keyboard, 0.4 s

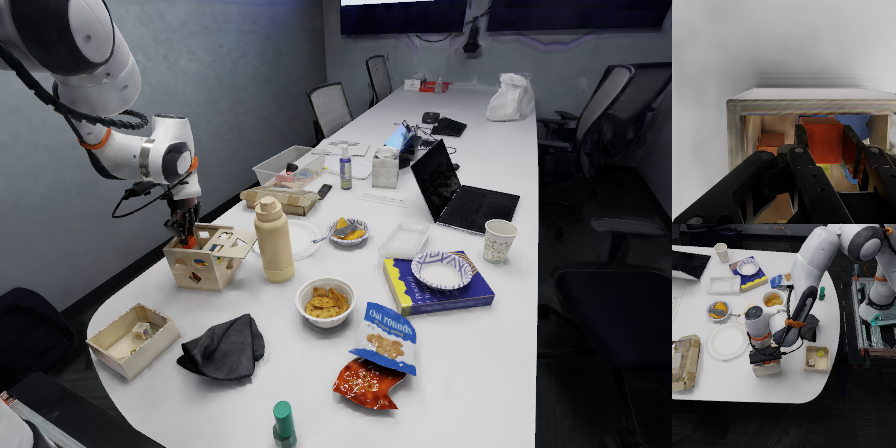R -448 512 772, -18 98 2, 20 2 98, 28. Camera 649, -2 53 85, 100 4 0

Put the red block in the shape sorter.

> f12 s1 x28
